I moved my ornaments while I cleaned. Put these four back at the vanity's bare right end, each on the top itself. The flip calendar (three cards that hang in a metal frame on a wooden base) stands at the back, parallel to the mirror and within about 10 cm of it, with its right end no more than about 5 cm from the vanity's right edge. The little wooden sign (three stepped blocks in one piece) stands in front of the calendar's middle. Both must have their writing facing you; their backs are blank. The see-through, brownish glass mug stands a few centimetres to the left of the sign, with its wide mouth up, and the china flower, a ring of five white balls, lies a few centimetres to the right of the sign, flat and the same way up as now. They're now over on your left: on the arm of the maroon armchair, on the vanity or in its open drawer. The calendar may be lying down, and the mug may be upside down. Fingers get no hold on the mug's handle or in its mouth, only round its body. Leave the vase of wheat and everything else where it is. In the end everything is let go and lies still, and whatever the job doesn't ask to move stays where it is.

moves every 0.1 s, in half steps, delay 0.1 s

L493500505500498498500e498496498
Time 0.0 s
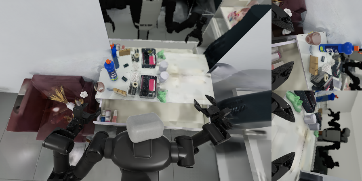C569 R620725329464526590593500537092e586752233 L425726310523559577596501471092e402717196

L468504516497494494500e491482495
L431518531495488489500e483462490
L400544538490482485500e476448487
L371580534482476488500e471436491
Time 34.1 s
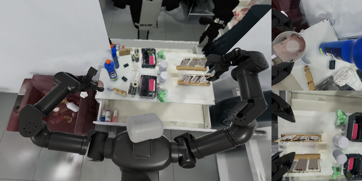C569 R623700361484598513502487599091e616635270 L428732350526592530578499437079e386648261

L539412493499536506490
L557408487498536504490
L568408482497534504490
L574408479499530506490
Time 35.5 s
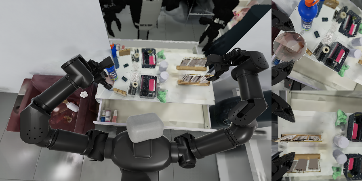C569 R623700361484598513502487599091e616635270 L457698342529595515543501410079e405625264

L529508539513522510490e516500528
L551514552518534512490e523502543
L575522557522546513490e529506555
L602528556524556515490e534512564
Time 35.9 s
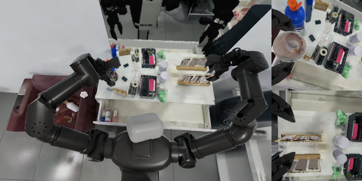C569 R623700361484598513502487599091e616635270 L468701354524594522516518403079e410627272

L628534545524564513490e539518574
L652540528523572509490e542528578
L670546506521578508490e544536579
L681550478519582504490e546544579
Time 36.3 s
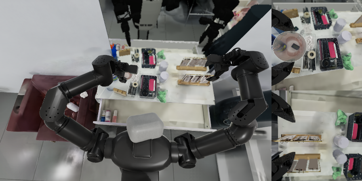C569 R623700361484598513502487599091e616635270 L494707360528593525471533410079e416631285

L683550450516582498490e545552575
L673546429513580494490e543556569
L659538412513576492490e540560562
L638530407511568491490e537558552
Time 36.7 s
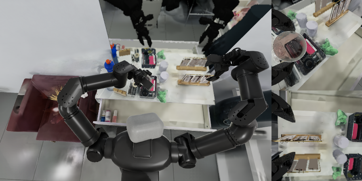C569 R623700361484598513502487599091e616635270 L532717346544589515425545451079e426643300

L614522408509558489490e531554543
L587514419507546489490e526548533
L561506438505534491490e519536522
L538502461501520494490e512522513
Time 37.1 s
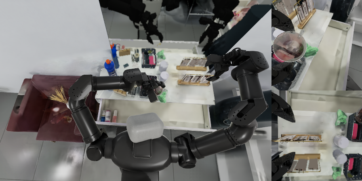C569 R623700361484598513502487599091e616635270 L547720332551586505417551476079e430650306

L516500484500508496490e505510505
L504498498
L502496500
L502496502
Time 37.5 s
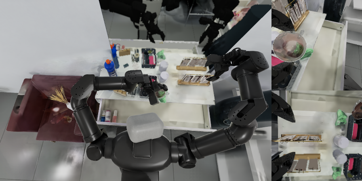C569 R623700361484598513502487599091e616636270 L548720330553585503417552479079e431652307

L502496500
L502496500
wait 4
R467522496497492510500e508510501
R382568478492470533500e525538505
R292602445489446562500e547570506
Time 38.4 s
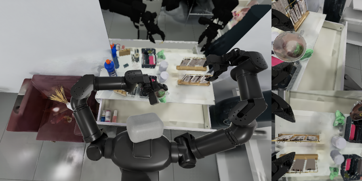C569 R607707358466594507488488599091e620642270 L548720330553585503417552479079e431652307

R245582408492436582500e557592501
R261528386496440585500e555596491
R316480391503452574500e544584483
R394470426504472550500e528554484
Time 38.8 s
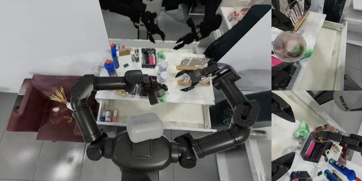C569 R564711338424563485461474588091e628655269 L548720330553585503417552479079e431652307

R460484469503490522500e511524493
R493498493
hold
hold
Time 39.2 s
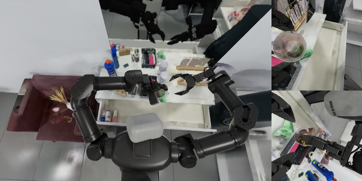C569 R561710336421559484461471587091e630659268 L549720330553585503417552479079e431652307

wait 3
R490506499
R479512496
R475516495
R475518493
R475518493
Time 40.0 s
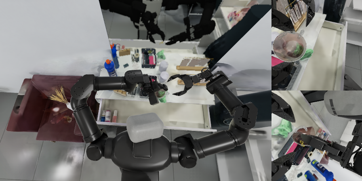C569 R557712335421559484461471587091e630659268 L549720330553585503417552479079e431652307

R485512496
R485514496
R479518496
R477520493
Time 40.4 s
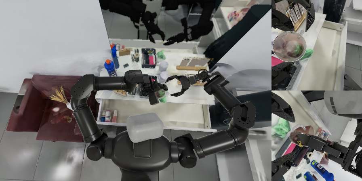C569 R552715334421559484461471587091e630659269 L549720330553585503417552479079e431652307

R477520493
R479520494
R481518494
R483516494
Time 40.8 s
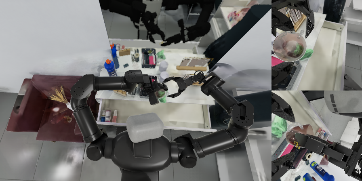C569 R549718334421559484461471587091e629659270 L549720330553585503417552479079e431652307

R490510497
R490510497
R488512497
R487514495
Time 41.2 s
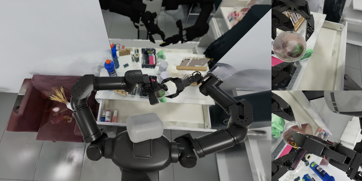C569 R546720333421558484461471587091e629659270 L549720330553585503417552479079e431652307

R490512497
R490512497
R490510497
R492510497
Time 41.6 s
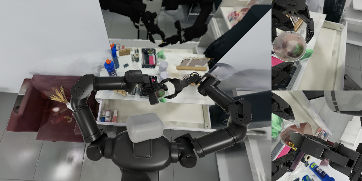C569 R544722333421558484461471587091e628659271 L549720330553585503417552479079e431652307

R492508497
R494508497
R494508499
R494508499
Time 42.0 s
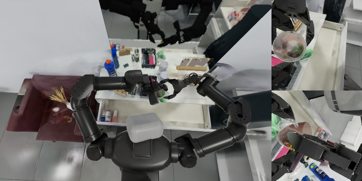C569 R542723332421558484461471587091e628659272 L549720330553585503417552479079e431652307

R494508499
R494508499
R494508499
R494508497
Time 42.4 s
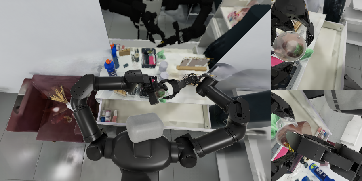C569 R541724332421558484461471587091e627659272 L549720330553585503417552479079e431652307

R494508497
R494508499
R494508499
R496506498
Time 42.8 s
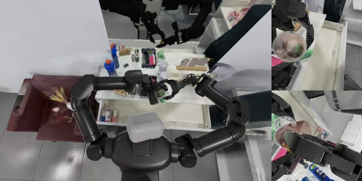C569 R540725332421558484461471587091e627659273 L549720330553585503417552479079e431652307

R498504498498500498460
R500502500498500498460
R500502500500500500460
R500500500500500500460
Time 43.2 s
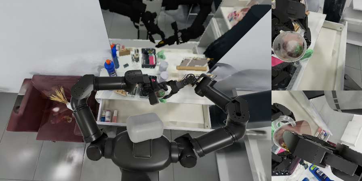C569 R540725331421559483460472587066e627659273 L548720330553585503417552479079e431652307

R498500502500500500460
R498500502500500500460
R500500502500500500460
hold
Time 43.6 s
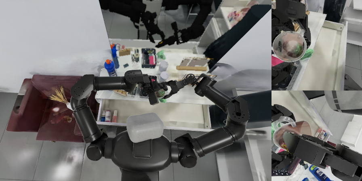C569 R540725331421559483460472587066e627659273 L548720330553585503417552479079e431652307

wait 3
L502500500500500500515
L502500500500500500515
L502500500500500500513
L496504502500500502507
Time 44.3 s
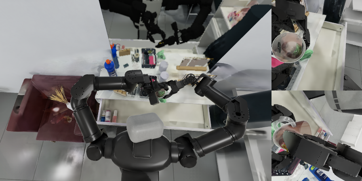C569 R540726332421559483460472587066e627659273 L549719330553584503418553479091e431652307

L496504502
L496504502
L496504502
L498504500
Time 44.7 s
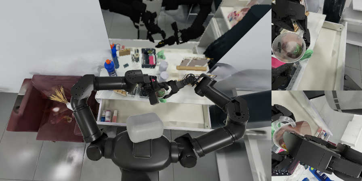C569 R540726332421559483460472587066e627659273 L548720330552585503417552479092e429651306

L484478500
L468452498
L462430501503500496500
L460426499505502493500
L445434499506504487500
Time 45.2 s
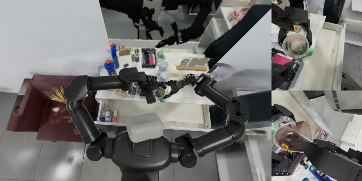C569 R540726332421559483460472587066e627659273 L541709330554584503418553480092e422650302

L433440498508506479500
L458466501504504485500
L486486502
L502496498
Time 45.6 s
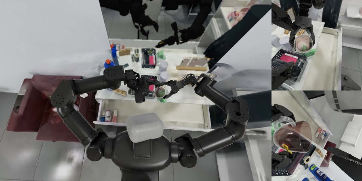C569 R540726332421559483460472587066e627659273 L533702329561579504422561484092e412651297

hold
hold
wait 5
R500500504499506506490e507508493
R508502517494522521490e523532477
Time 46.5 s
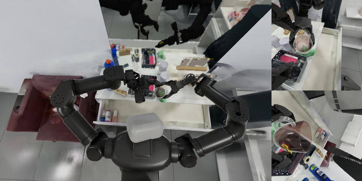C569 R540725333418556486465470589066e630663270 L533702329561579504422561485092e412651297

R526506535489546540490e542562451
R558516549484566552490e553584423
R598530557480580555490e552594401
R639548554478588553490e542590384
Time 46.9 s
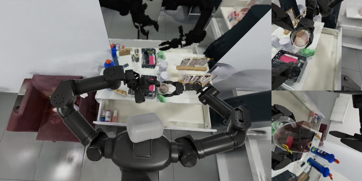C569 R551726343406527521513474596066e636673258 L533702329561579504422561485092e412651297

R668560538478590547490e527576376
R677570515478584537490e516556379
R653562496483566526490e504536401
R599542488490540513490e500518437
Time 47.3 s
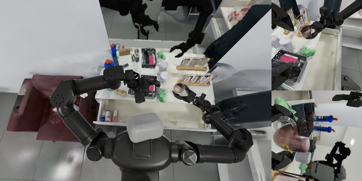C569 R587738349430509571571498570066e641686237 L533702329561579504422561485092e412651297

R537518491495516505490e499508474
R506500497
hold
R502504498
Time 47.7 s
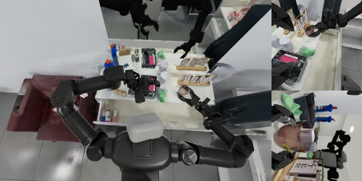C569 R589739348433509574574500567066e641687233 L533702329561579504422561485092e412651297

hold
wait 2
R497512504
R493522509
R491532507
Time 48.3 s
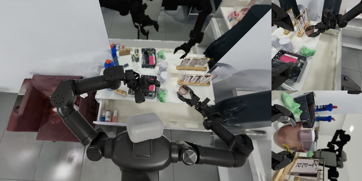C569 R589741349433508574574500567066e640687236 L533702329561579504422561485092e412651297

R491534507
R493528505
R496522500
R500518498
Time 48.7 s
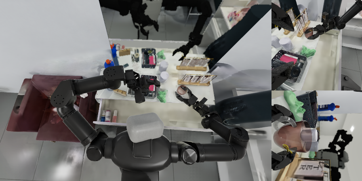C569 R588745350433509574574500567066e640686243 L533702329561579504422561485092e412651297

R500516498
R498514498
R498508500500498500526
R500504500500498500526
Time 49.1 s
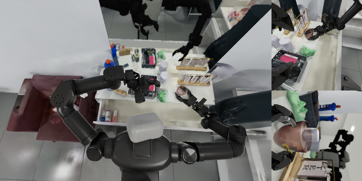C569 R588747350433509574574500567067e640686246 L533702329561579504422561485092e412651297

R500502498500500500524
R498504498500500500512
R498504496
R500506498
